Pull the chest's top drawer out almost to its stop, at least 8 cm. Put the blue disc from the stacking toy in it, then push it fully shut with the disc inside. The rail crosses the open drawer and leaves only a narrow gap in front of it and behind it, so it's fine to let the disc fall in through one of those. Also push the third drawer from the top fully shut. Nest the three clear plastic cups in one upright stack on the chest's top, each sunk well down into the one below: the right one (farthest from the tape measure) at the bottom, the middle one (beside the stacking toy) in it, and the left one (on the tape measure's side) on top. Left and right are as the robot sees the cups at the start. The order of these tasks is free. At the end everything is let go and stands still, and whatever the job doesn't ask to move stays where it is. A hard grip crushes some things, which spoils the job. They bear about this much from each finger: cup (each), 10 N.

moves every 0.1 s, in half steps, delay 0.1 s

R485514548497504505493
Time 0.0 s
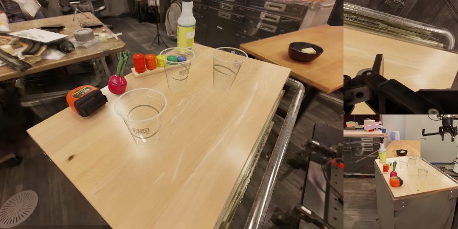C544 R542521283508599489461493408087e651444255

R470528595492510509493
R456540639488514514488
R449548663486514514494
R442550666486514514489
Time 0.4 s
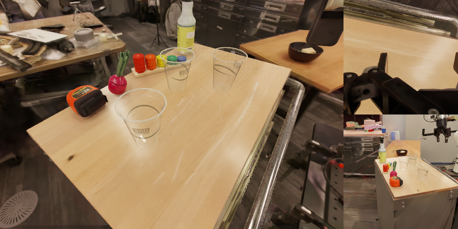C544 R539525296502599486457488411076e647443259

R436544661486514514494
R431540658486514514487
R428538659484514516492
R427538660484514516487
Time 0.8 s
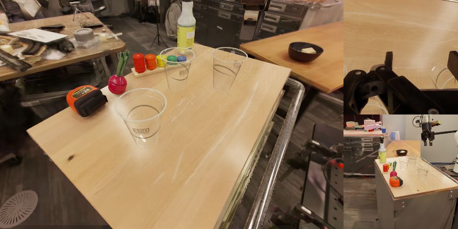C544 R533533320494598479450479416063e634441268

R427538663484514516494
R425538666484514516488
R424540668486514517493
R425542671486514517488
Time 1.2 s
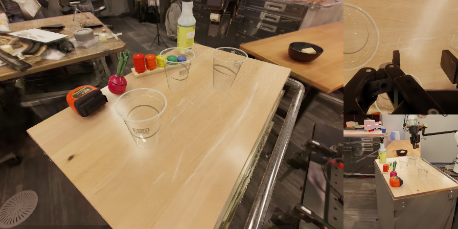C544 R526539343484595473445469423049e620444281

R425542674487514516494
R441528624491508511495
R457514575493502507500
R470498531495498504500
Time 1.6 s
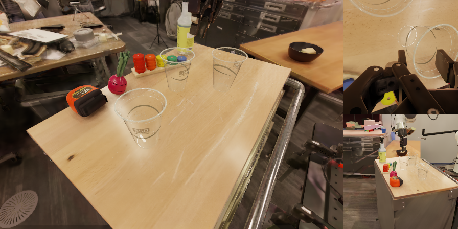C544 R518546365476592470441462429040e608450295

R480486508498496503500
R486482503
R490484501
R493490500
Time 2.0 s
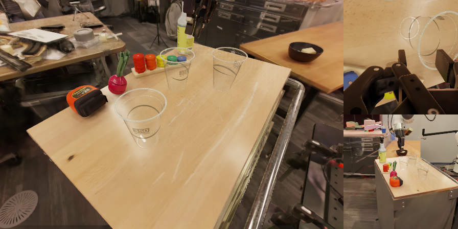C544 R516546367475592470442461429040e605453297

R497498501
hold
R501506503
R501504503
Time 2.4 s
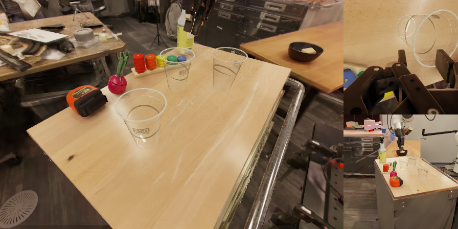C544 R515545367475592469443460429040e605453298

hold
hold
hold
hold
hold
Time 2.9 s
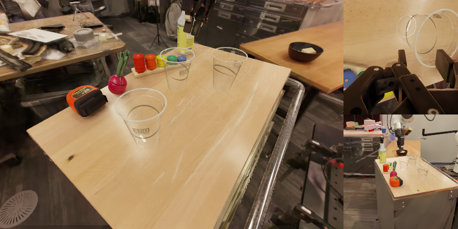C544 R515545367475592469443460429040e605453298

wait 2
R496530488
R489560476
R482586469
R476602465
R480578472
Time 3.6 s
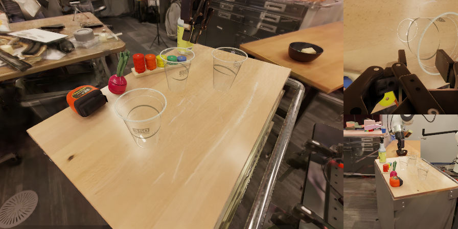C544 R514550365475591467443459429040e604454299

R488546482
R496518492503502502468
R499504497503502502468
R500502500503502502471
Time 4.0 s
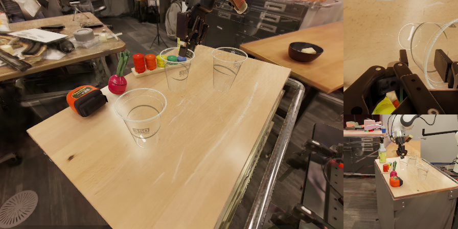C544 R512559362476591466443458429032e601456300

R501502498503502502481
R501502498503502502491
R503502495
R503500492
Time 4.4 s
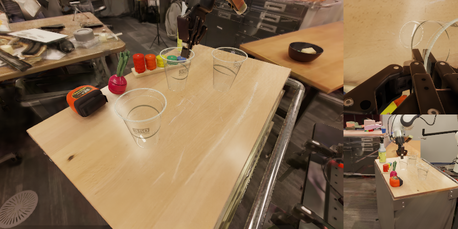C544 R511560363475591467443459429009e601456300

R503496492
R502496494
R501496498
hold
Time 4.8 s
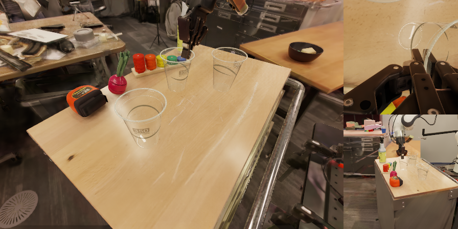C544 R512560362474591468443459429009e601455299

hold
R497502498491500506500
R493502496481500514500
R493502493474500521500
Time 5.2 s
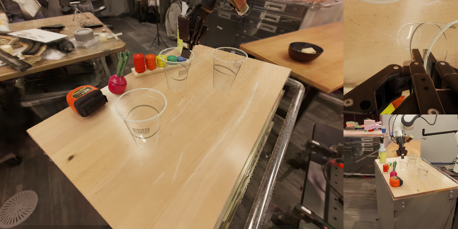C544 R511559361472590467443457430009e602455299

R494502491468498522500
R491500489476496515500
R484496484486496507500
R476484482492496502500
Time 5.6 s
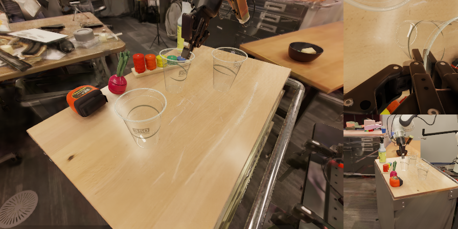C544 R511559360463583457448444436009e603455301

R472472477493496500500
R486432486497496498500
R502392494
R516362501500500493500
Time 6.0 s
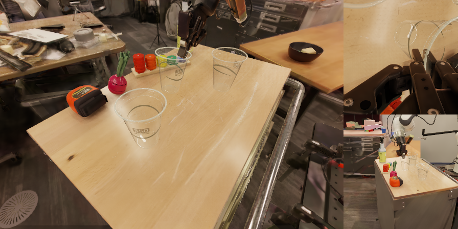C544 R508555357462581456450442436009e604455300

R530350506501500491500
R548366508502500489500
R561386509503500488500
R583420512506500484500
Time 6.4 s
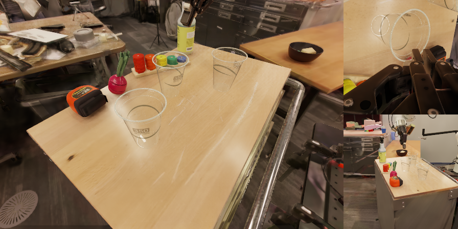C544 R511534357462582457450443435009e610450295

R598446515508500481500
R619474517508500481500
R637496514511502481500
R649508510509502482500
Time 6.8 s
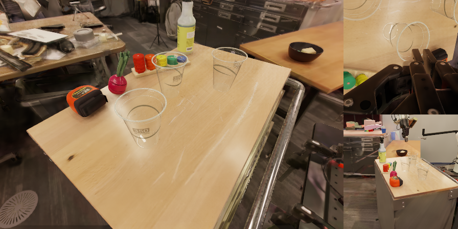C544 R524525360466586462447449432009e616446290

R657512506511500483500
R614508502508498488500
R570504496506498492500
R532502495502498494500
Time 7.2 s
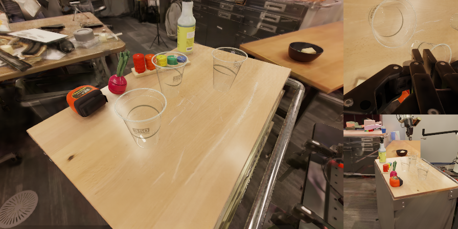C544 R543526362471590466444455430009e624444285

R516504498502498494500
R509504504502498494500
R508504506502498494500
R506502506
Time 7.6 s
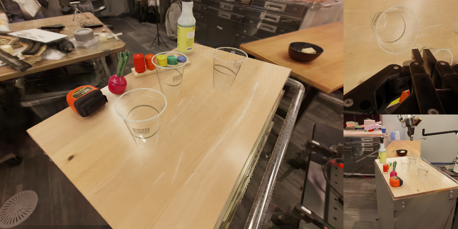C544 R545526361472590466444456430009e625443283

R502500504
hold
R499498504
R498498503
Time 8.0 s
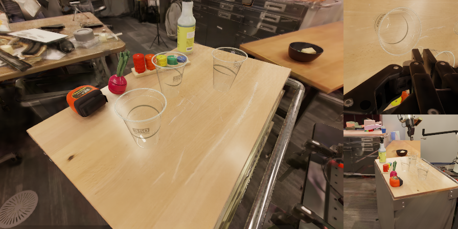C544 R546527361473591467444458429009e625443283

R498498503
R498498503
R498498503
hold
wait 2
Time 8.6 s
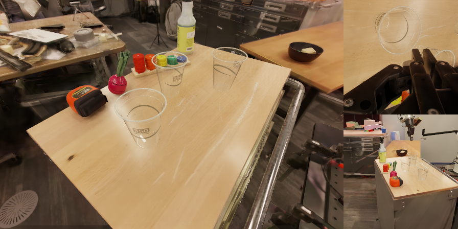C544 R546526361473591467443458429009e625443283

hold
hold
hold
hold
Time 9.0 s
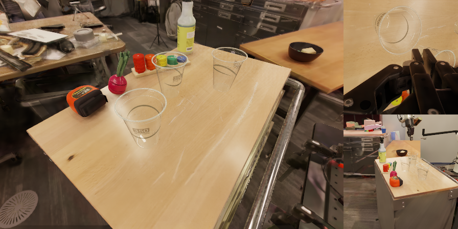C544 R546526362474591467443458430009e625443284

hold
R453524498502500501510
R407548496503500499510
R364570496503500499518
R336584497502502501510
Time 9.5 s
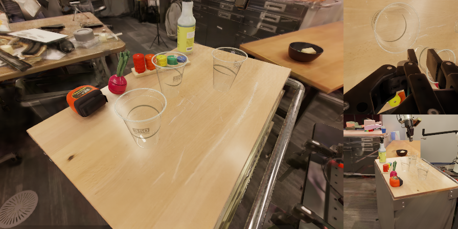C544 R540529360475591467443459429020e622444285

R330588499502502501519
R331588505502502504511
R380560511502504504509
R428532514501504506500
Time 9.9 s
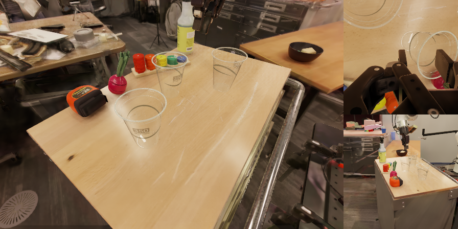C544 R517542358477592467443460428040e610449292

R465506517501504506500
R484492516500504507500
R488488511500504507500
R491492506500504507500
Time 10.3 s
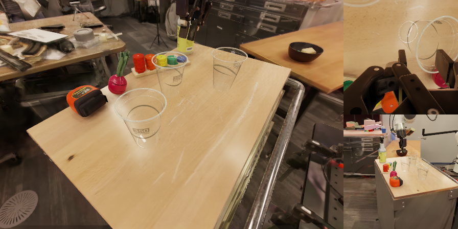C544 R511545359478592468443461428040e605452296

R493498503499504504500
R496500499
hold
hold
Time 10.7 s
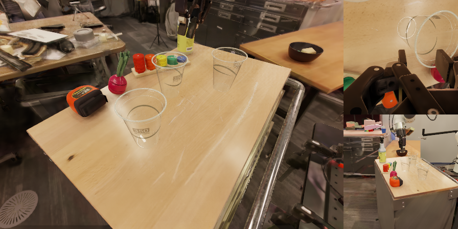C544 R511544360475591468442460429040e605452296

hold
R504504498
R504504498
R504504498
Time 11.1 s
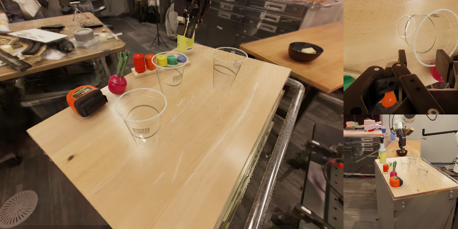C544 R510544360475591468443459429040e605452296

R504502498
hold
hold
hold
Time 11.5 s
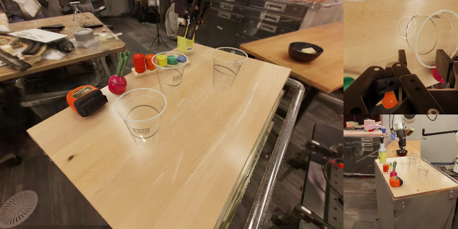C544 R510545360475591468442459429040e605452296

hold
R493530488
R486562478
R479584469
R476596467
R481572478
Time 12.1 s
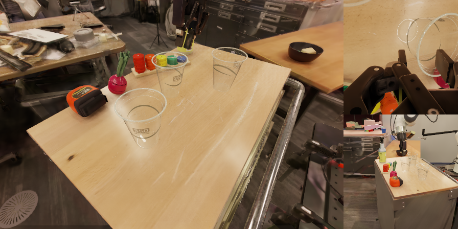C544 R509552357474591468441459430040e604452296

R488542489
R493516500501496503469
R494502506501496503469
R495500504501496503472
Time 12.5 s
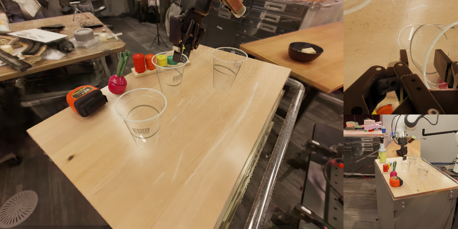C544 R507559354475591468441460430037e602454297

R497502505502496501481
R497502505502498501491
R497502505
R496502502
